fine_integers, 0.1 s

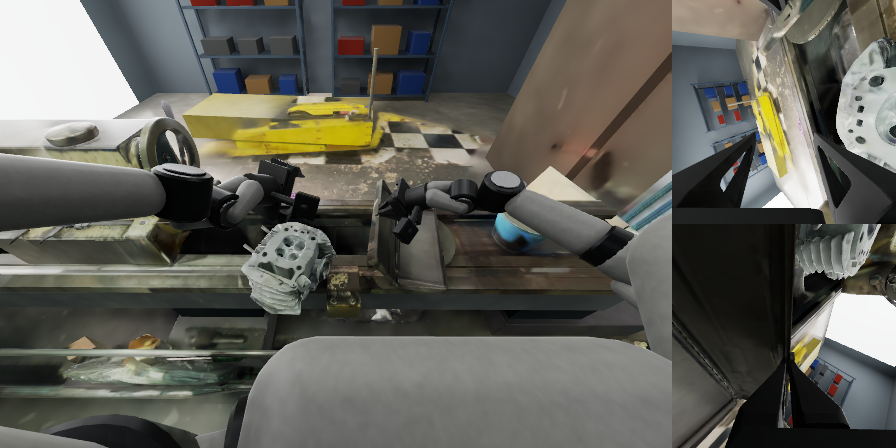R 493 -51 121, 33 68 -66, 13 65 75, 4. L 467 151 206, 71 -41 -57, -50 29 -82, 70. Base. Camera 64 59 518, 70 0 -72, 0 -100 0
49343,-5091,12096,3686,26243,11534,359,46701,15145,20618,-12162,21148,-11043,6973,0,0,0

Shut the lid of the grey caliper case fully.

48882,-6264,13073,3601,25292,13358,0,46698,15147,20607,-12161,21150,-11041,7048,0,0,-1
